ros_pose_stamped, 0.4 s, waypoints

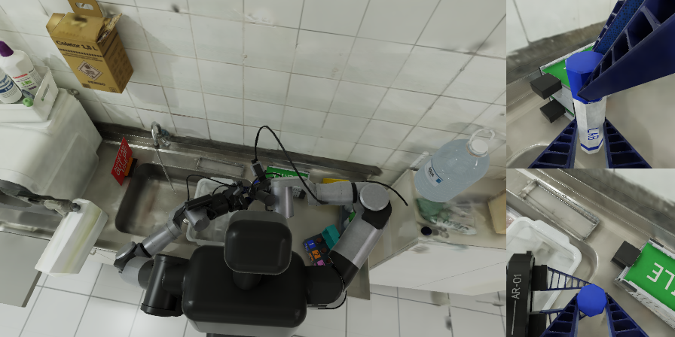R 397 -18 139, 54 32 -78, 50 -87 0, 28. L 396 -16 77, 51 -82 -26, -85 -52 0, 28. Camera -109 -14 1239, 47 1 -88, 5 -100 1
right_pose: {position: {x: 0.3971, y: -0.0181, z: 0.1389}, orientation: {x: -0.911, y: -0.245, z: -0.320, w: 0.087}}
right_gripper: {position: 0.0283}
left_pose: {position: {x: 0.3965, y: -0.0161, z: 0.0772}, orientation: {x: 0.694, y: -0.386, z: 0.530, w: 0.298}}
left_gripper: {position: 0.0278}

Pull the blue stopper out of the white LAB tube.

right_pose: {position: {x: 0.3993, y: -0.0182, z: 0.1850}, orientation: {x: -0.911, y: -0.244, z: -0.321, w: 0.087}}
right_gripper: {position: 0.0141}
left_pose: {position: {x: 0.3963, y: -0.0156, z: 0.0776}, orientation: {x: 0.693, y: -0.385, z: 0.532, w: 0.299}}
left_gripper: {position: 0.0142}
